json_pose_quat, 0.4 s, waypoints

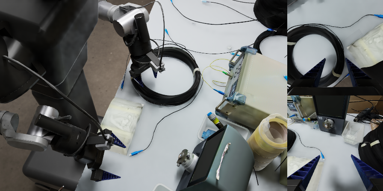R 244 -216 128, 80 13 -59, 16 -99 0, 103. L 234 160 87, 32 -21 -92, -56 -83 0, 71. Camera 407 -479 1004, -16 52 -84, 96 29 0
{"right": {"position": [0.244, -0.216, 0.128], "rotation": [0.036, -0.888, -0.070, -0.453], "gripper": 0.103}, "left": {"position": [0.234, 0.160, 0.087], "rotation": [0.055, 0.937, -0.289, 0.187], "gripper": 0.071}}

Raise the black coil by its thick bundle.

{"left": {"position": [0.217, 0.155, 0.072], "rotation": [0.054, 0.937, -0.303, 0.163], "gripper": 0.070}}
